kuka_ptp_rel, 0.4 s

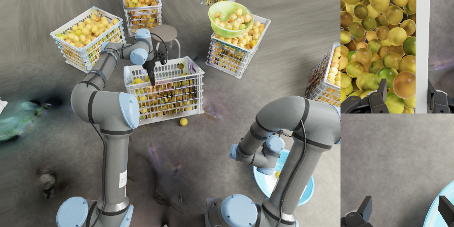R joints -111 -135 -136 32 86 11, 425 -628 199, 46 -25 -86, -54 -84 -5, 87. L joints -97 -137 -55 -84 83 70, 735 43 394, -14 -11 -98, -97 -20 16, 52. Camera -92 -36 1331, 54 -2 -84, -2 -100 1

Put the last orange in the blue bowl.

R: PTP_REL {A1 15.60, A2 -12.59, A3 8.76, A4 11.53, A5 -3.48, A6 -0.45}
R: GRIP(87.6)
L: GRIP(50.2)
